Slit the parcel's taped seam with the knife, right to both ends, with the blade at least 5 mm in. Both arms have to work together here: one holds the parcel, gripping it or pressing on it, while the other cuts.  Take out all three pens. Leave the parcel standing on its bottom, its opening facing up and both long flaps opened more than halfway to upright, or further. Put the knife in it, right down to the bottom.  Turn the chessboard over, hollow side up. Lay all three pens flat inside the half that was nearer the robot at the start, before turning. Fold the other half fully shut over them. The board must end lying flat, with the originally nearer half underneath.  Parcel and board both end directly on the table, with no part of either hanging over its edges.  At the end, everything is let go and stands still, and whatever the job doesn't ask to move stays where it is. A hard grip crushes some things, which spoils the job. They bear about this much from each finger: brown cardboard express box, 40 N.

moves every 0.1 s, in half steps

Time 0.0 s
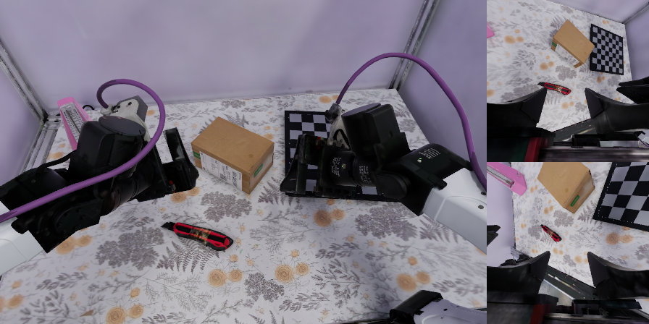C550 R526632347453569555587546516084 L464622344525559577594467495084

R492512525504506504460 L502508500499510506473
R483524553505512509460 L504516500497520514473
R478532566507516511460 L504522500496526518479
R473532582511518513460 L502528502496530522500
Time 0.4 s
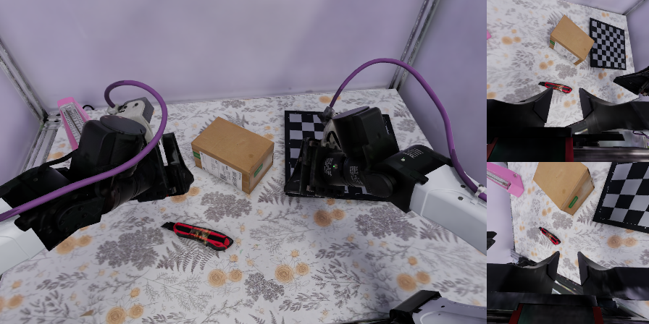C550 R525637350454570555587547514042 L465623344528560575595470489058

R471522594516522518460 L502528502496534524500
R473510594520522518474 L502526502496534522500
R473512598522524518500 L502528502496536522500
R475510600522526520500 L504526500498538524500
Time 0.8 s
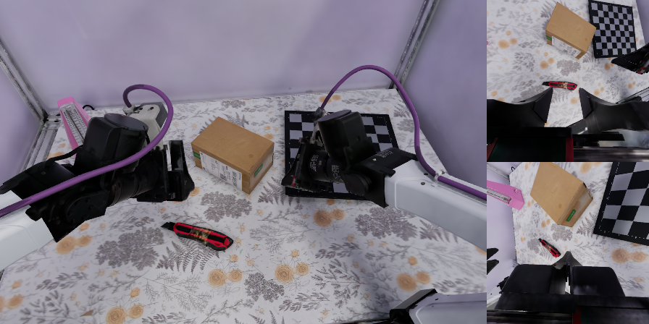C550 R520644361456566561586551508000 L465628344533566568594479475057

R475508596522524518500 L504522500498536522500
R475512598520526520500 L506522501498536522500
R475510600522526520500 L504520502498536522500
R477506594520524520500 L504514504500534520500
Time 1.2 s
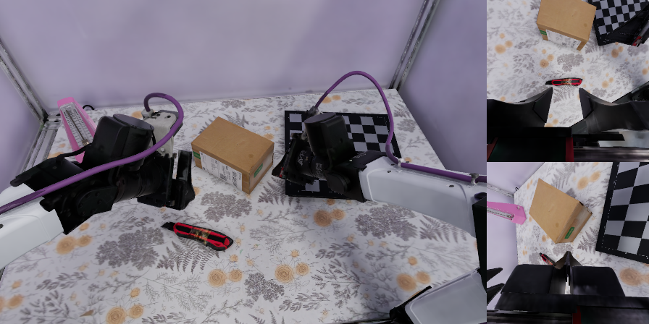C550 R517651372459561568583555502000 L465633344535572560591488461057

R486494571519518516500 L506512505500540522500
R492476547517514512500 L507510507500544522500
R497462536517510510500 L509512509500548524500
R499466528515508507500 L509512511500550526500
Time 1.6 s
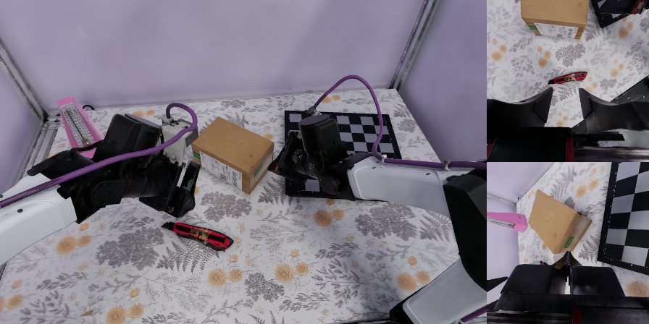C550 R516653377460558571582557499000 L465638343537577551584495447057

R498470522511506507500 L509512509500552526500
R498474520509506507500 L509512509500554526500
R499478516508504505500 L507512507500554526500
R501482512506502505500 L505514507500554526500
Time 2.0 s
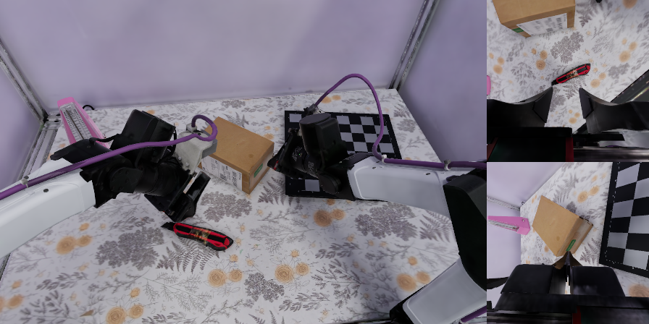C550 R515651378460555574581559500000 L466643344537584540570503428057

R501486508 L506514505500554526500
R501488506 L506516505498554526500
R500490504 L508516505497554528500
R498492502 L510518503495554528500
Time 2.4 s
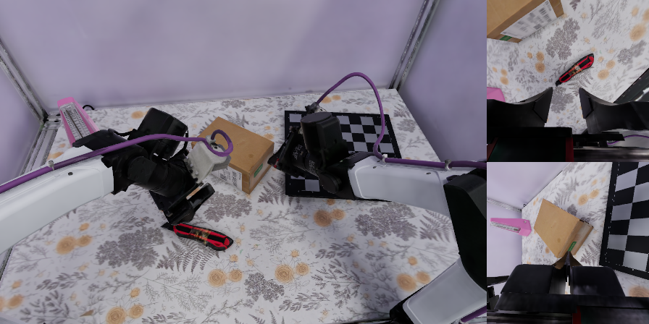C550 R516650379460553575580560500000 L466648345532591528548510413057

R498494500 L510518501495554528500
L510518499496556526500
L510520499496556526500
L508520499495556528500
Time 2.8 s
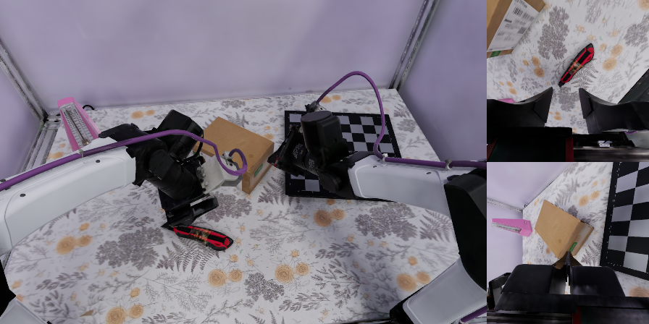C550 R515650380460553575580560500000 L467652345526595518528511405057

L506520501495554528500
L506520501495554530500
L502520502495554530500
L502522502495554530500
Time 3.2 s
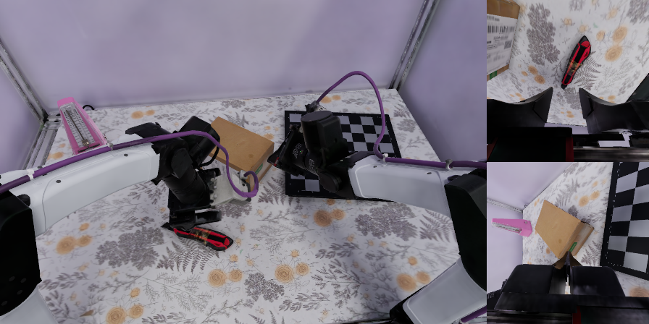C550 R515649380460552575580560500000 L468658345516598509499509400057

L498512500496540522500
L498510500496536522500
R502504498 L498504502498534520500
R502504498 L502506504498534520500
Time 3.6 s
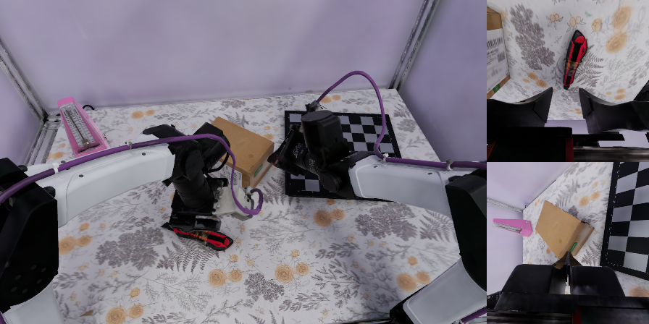C550 R515649380460552575580560500000 L468661345508600505484506402057

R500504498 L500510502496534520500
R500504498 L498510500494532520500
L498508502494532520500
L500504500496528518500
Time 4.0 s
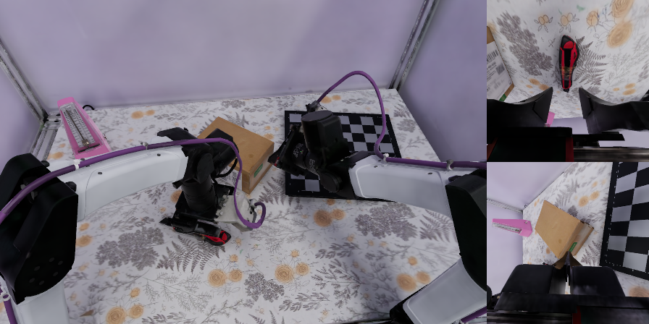C550 R516649380460553575580560500000 L469664346501600503470503405057

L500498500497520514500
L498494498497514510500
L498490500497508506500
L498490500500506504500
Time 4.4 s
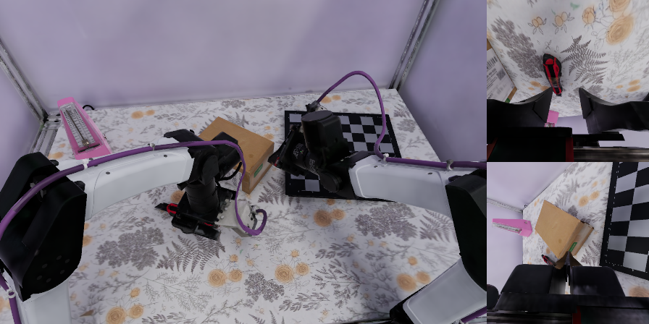C550 R516649380460553575580560500000 L469665346497600502463501407057

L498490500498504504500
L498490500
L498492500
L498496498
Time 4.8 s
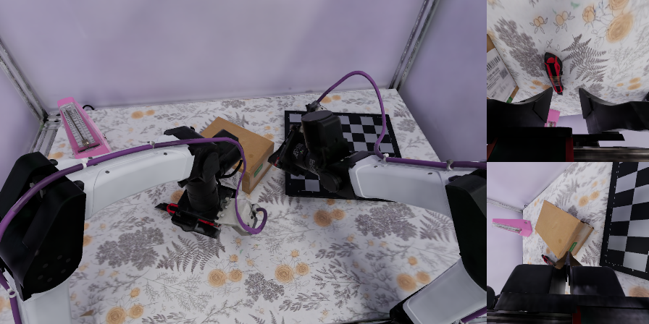C550 R516649380460553575580560500000 L469664347497600502461501408057

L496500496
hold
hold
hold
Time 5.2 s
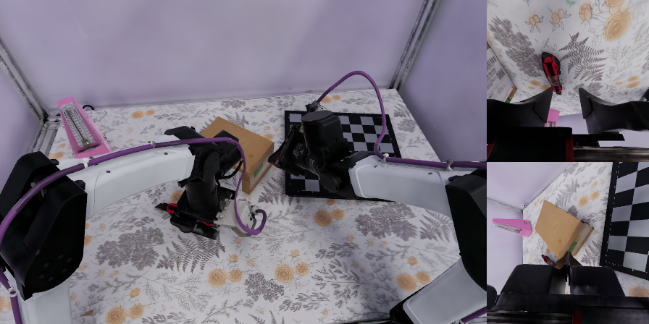C550 R516649380460553575580560500000 L469664346495600501461499408057

hold
L492508527
L481516553
L474528570
L470534570
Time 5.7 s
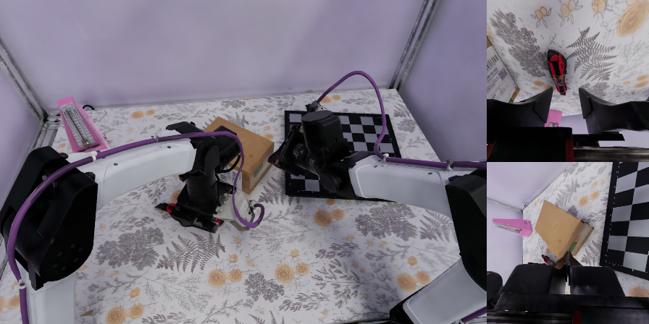C550 R516649380460553575580560500000 L467666352495600500461498408057

L475528554
L491528533
L500528522504502496500
L501530516
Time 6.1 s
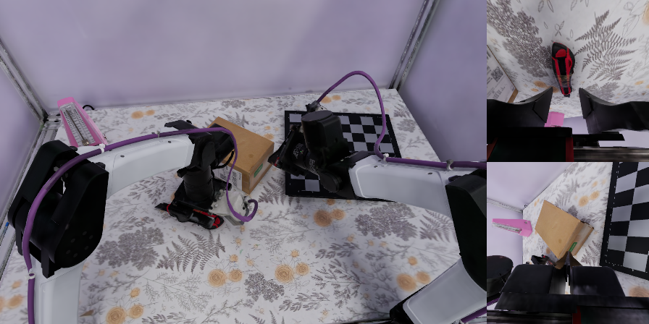C550 R516649380460553575580560500000 L465670356495600500460498408057

L497532510
L493532505
L490534499
L488536497
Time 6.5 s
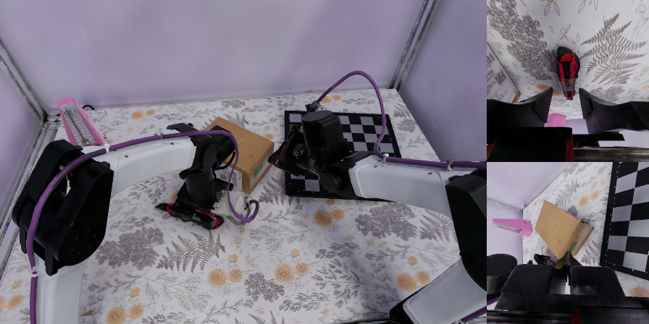C550 R516649380460553575580560500000 L466673357496600501460500409057

L488538495
L488538495
L488530497
L488524497
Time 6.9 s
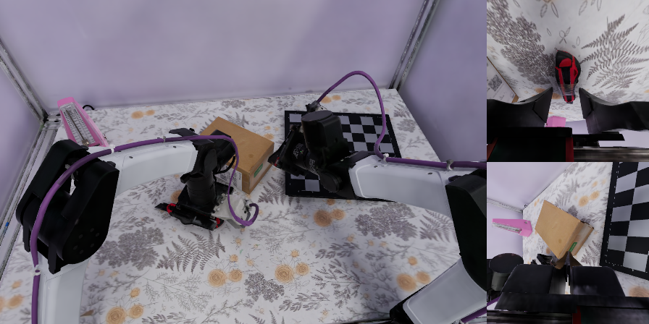C550 R516649380460553575580560500000 L466676357496600501460499409057

L488518497
L486516495
L486516495
L486514495
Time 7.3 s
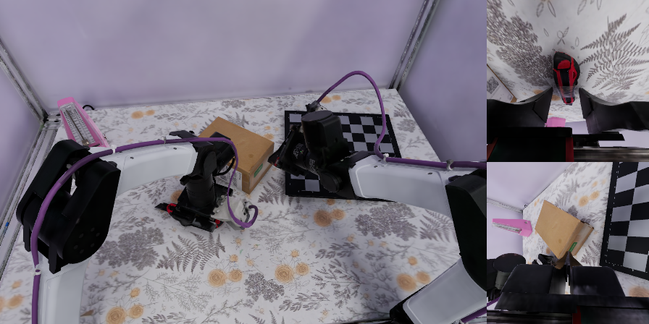C550 R516649380460553575580560500000 L466677357495600501460499408057

L492508499
L496504500
hold
hold
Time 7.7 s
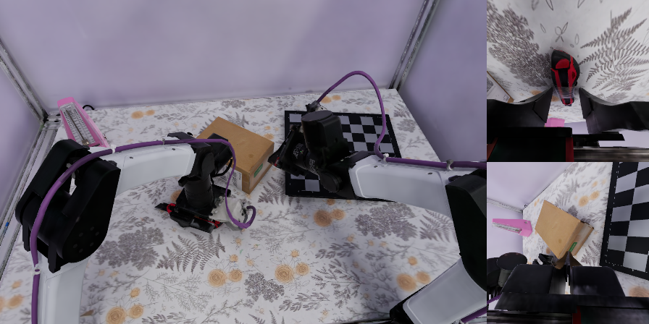C550 R516649380460553575580560500000 L465678357495600501461499408057

hold
hold
hold
L502498500500500500460
L502498500500500500460
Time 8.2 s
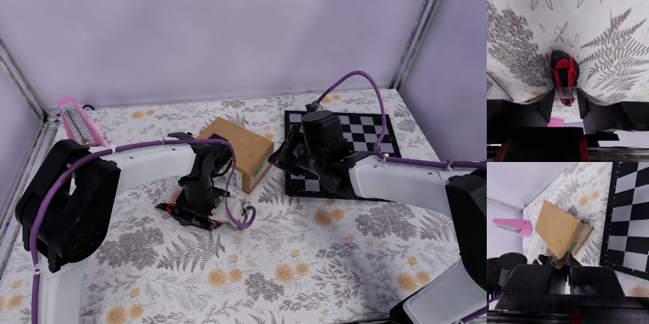C550 R516649380460553575580560500000 L465678357495600501461499408041

L502498500500500500460
L502498500500500500466
L502498500500500500466
L502498502500500500466
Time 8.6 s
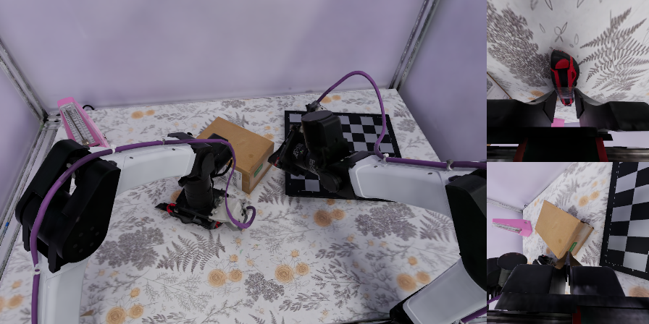C550 R516649380460553575580560500000 L465678357495600501461499408035

hold
L504498502
L504498502
L504498502
L502498502
L502498502
L509476491502488500490
L518456480502474500490
L525454464502460498490
L532458453502450498490
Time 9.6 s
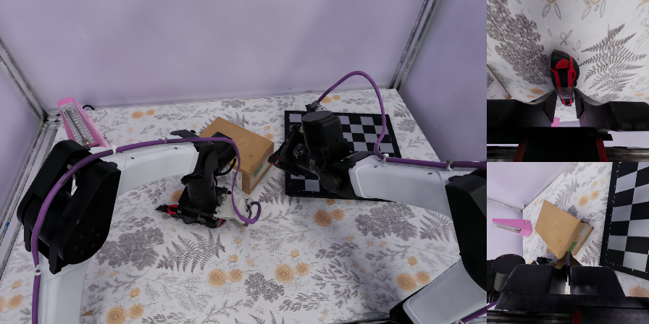C550 R516649380460553575580560500000 L466676356495600500468498405035

L533468443502444498490
L531468443502440498490
L531466445504436496490
L529466444504436496490
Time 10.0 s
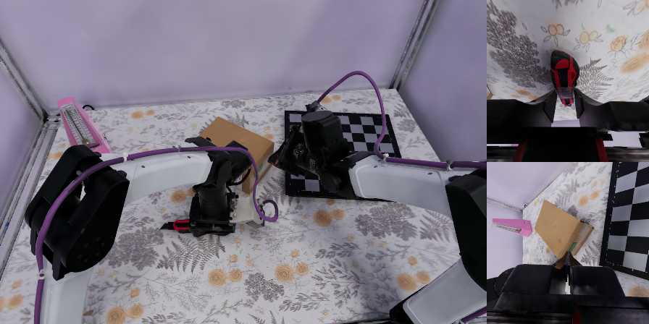C550 R516649380460553575580560500000 L472676347494600497494497400035

L529466448504436496490
L527468450504436496490
L520472458504436496490
L517472463507436495490
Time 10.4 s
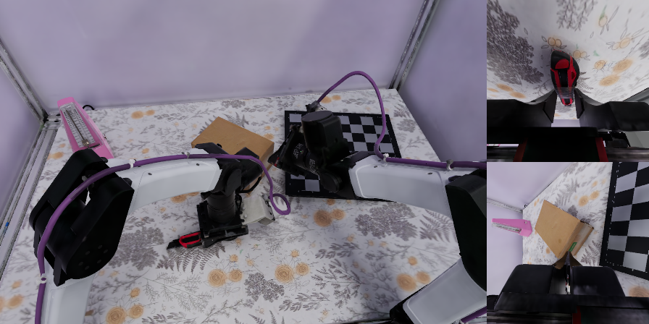C550 R516649380460553575580560500000 L476675340494600496521498402035

L513474471507436495490
L510478475507436495490
L510482479506436497490
L508486481504438496490
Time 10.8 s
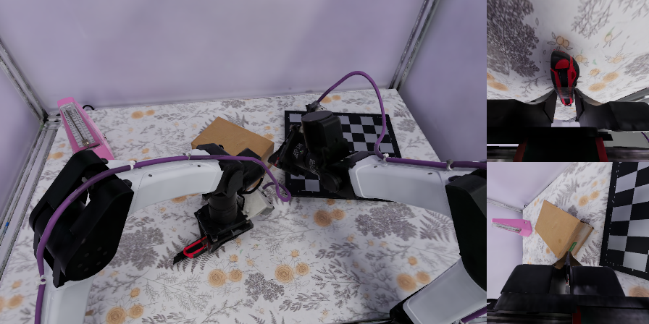C550 R516649380460553575580560500000 L477675337495600496548499412035

L508486483504438496490
L507490485504438496490
L505494486504438496490
L505498486504438496490
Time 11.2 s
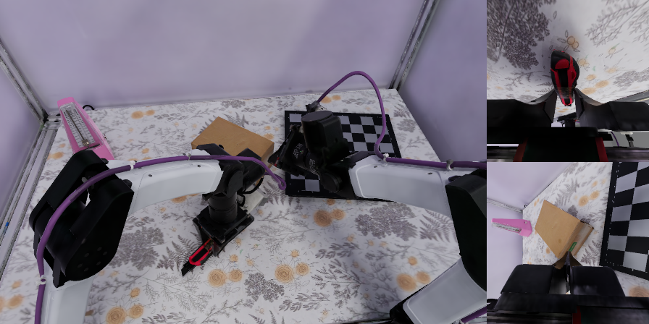C550 R516649380460553575580560500000 L478675335495600495567499426035

L503502488504454498490
L501506490504468498490
L501508494504480496490
L498512496504488498490
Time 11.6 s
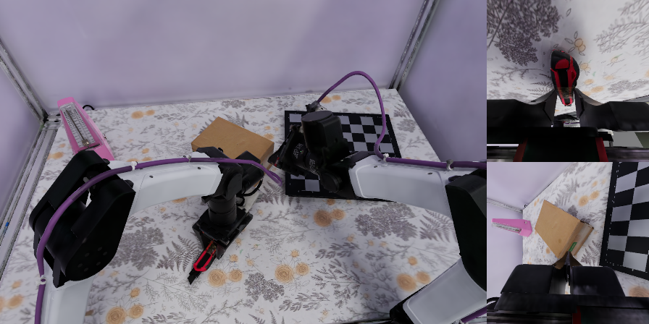C550 R516649380460553575580560500000 L479677333496600495579500439035

L498508496504492498490
L498504500504494498490
L496502498
L496500496
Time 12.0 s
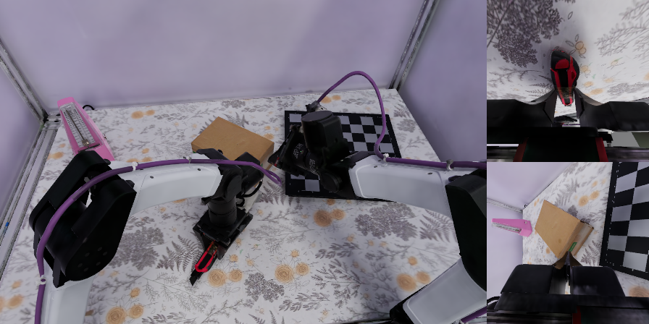C550 R516649380460553575580560500000 L480678333497600496580500441035

L494500495
L494500495
L494498495
L496498496
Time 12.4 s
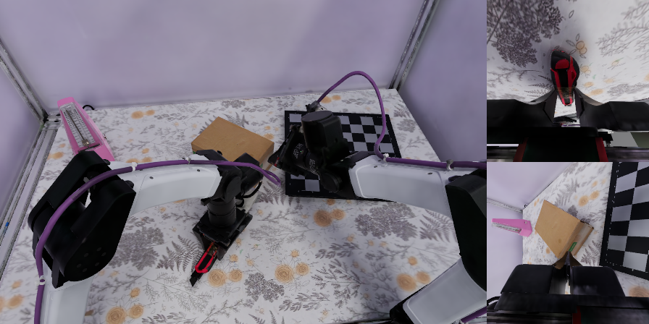C550 R516649380460553575580560500000 L479678333498600496581500441035

L496498496
L498498498
hold
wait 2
L498498500500500500514
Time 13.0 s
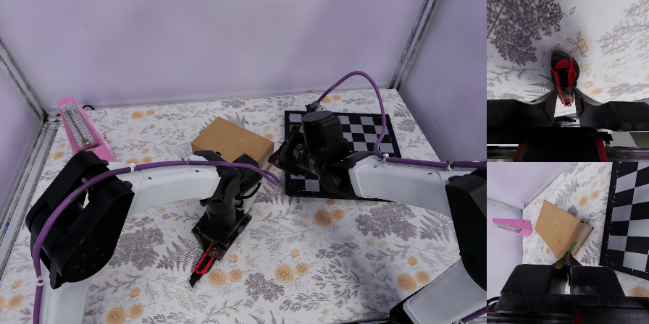C550 R516649380460553575580560500000 L479678333498600496581500442035

L498498500500500500514
L498498500500500500514
hold
hold
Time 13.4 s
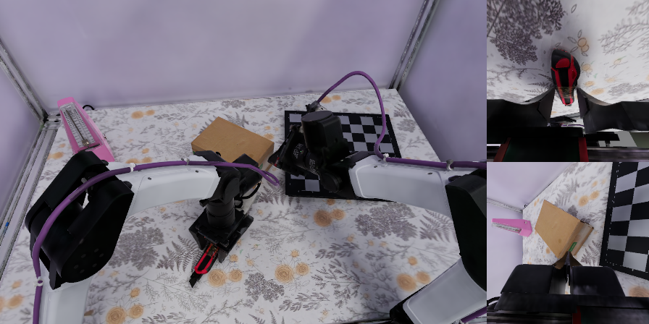C550 R516649380460553575580560500000 L479678332497600496581500442048

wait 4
L502480500
L502462502
L502444502
L506430505
L503402528507504489500
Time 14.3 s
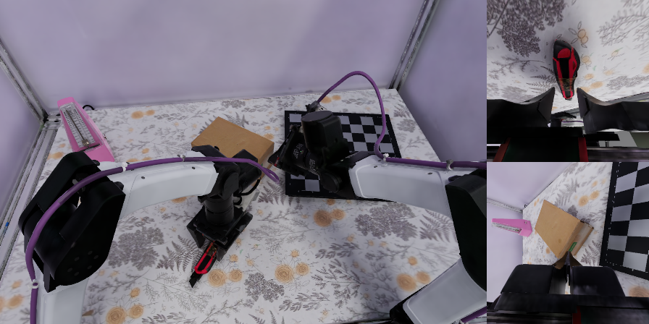C550 R516649380460553575580560500000 L478673332497600496581500442048

L498380548512506483500
L488368569514508475500
L480366585517510469500
L475382594517514465500
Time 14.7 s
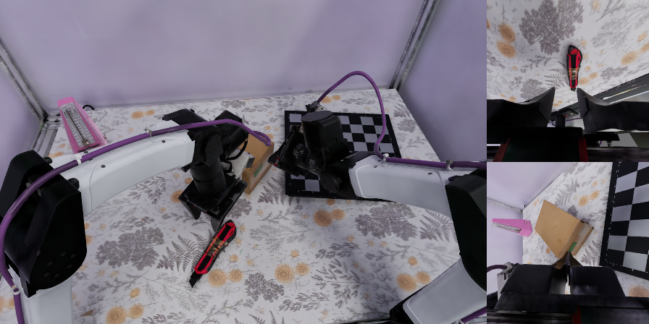C550 R516649380460553575580560500000 L477655342509600504581495442048

L475398596518520461500
L479420595518522461500
L486432591518524461500
L495444578517522465500
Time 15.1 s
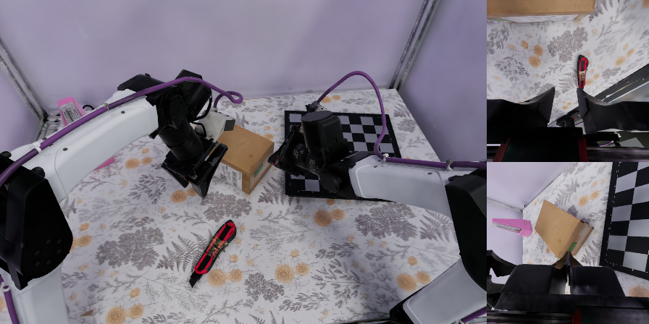C550 R516649380460553575580560500000 L471645354523597509578487439048

L501452580519522464500
L500462588522522462500
L503472583519520466500
L501478597522520462500
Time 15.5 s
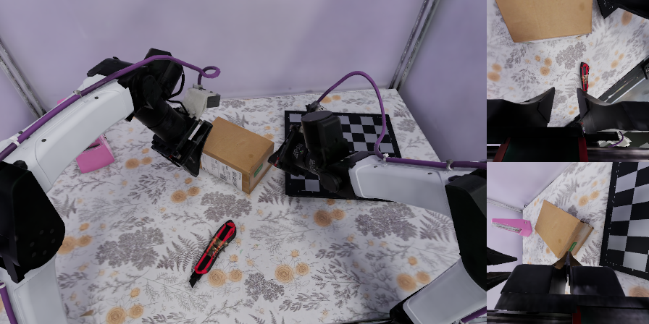C550 R516649380460553575580560500000 L467638364539591515571480433048

L505486605524522460500
L508494593521520466500
L503498601523520464500
L503498605526520460500
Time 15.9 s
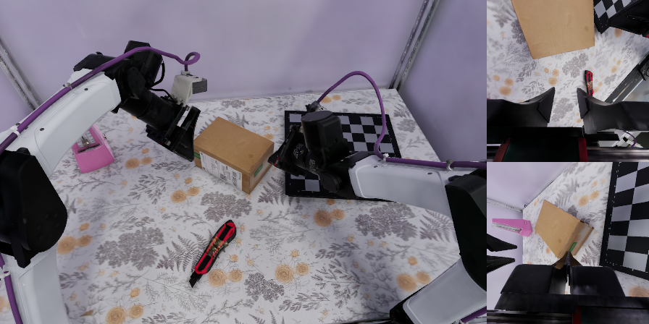C550 R516649380460553575580560500000 L465638375552583517565474428048

L508496595524520462500
L501506602525518462500
L501512602526520460500
L506508595525520462500
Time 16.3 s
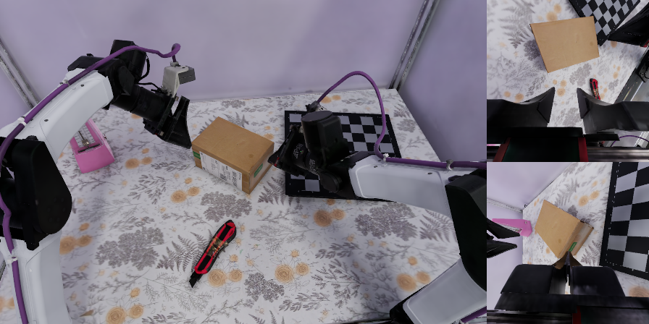C550 R516649380460553575580560500000 L463640385563575520558471424048

L502520595525518462500
L500530590527518464500
L502534587527518464500
L504524573525516472500
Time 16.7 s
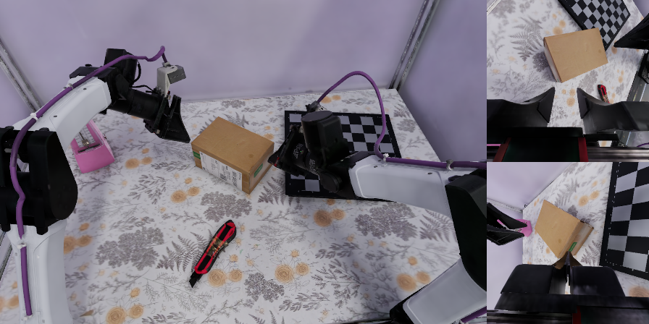C550 R516649380460553575580560500000 L461648396575563521550467420048

L504522563522514476500
L505516553522512480500
L506514549522510480500
L502520546520510482500
